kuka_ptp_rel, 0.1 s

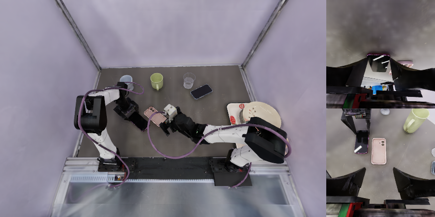R joints 62 86 34 24 15 3, 225 25 98, 62 64 -45, 73 -68 5, 90. L joints -3 107 65 -46 3 -51, 305 252 19, 3 -5 -100, 74 -67 6, 72. Camera -110 17 857, 48 4 -87, 1 -100 -4

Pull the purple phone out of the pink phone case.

R: PTP_REL {A1 0.04, A2 0.03, A3 -0.04, A4 0.06, A5 0.03, A6 0.02}
R: GRIP(90.6)
L: PTP_REL {A1 0.02, A2 -0.04, A3 -0.05, A4 0.02, A5 -0.01, A6 -0.20}
L: GRIP(56.6)
